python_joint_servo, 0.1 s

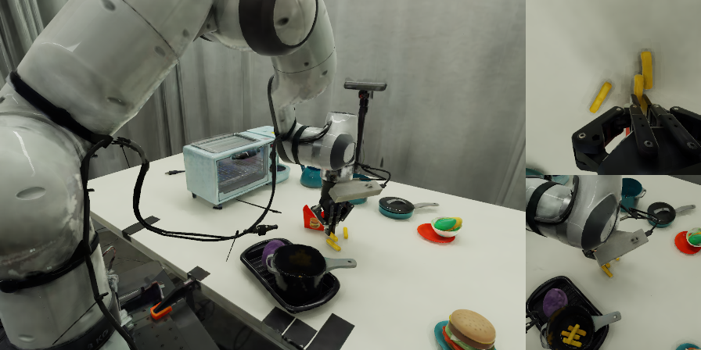R joints -7 43 15 -103 -17 144 -53, 635 80 25, -1 -1 -100, -95 33 1, 10. Camera 26 -385 496, 57 73 -37, 79 -61 0
arm.servo_j([-0.131, 0.754, 0.266, -1.803, -0.300, 2.519, -0.927])
arm.gripper.move(0.010)

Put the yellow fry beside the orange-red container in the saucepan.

arm.servo_j([-0.184, 0.598, 0.302, -1.953, -0.269, 2.500, -0.952])
arm.gripper.move(0.000)
